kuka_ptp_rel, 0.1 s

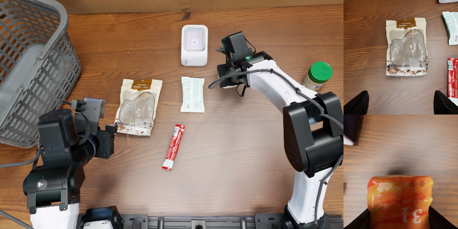R joints 18 119 84 -33 4 9, 459 -109 59, 39 5 -92, 12 -99 -1, 49. L joints 6 47 53 -56 11 12, 235 242 241, 64 -11 -76, -17 -99 0, 59. Camera 24 34 915, 34 5 -94, 0 -100 -5

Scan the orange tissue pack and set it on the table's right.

R: PTP_REL {A1 -0.16, A2 0.28, A3 -0.82, A4 1.23, A5 -0.06, A6 -0.06}
R: GRIP(42.8)
L: GRIP(59.6)
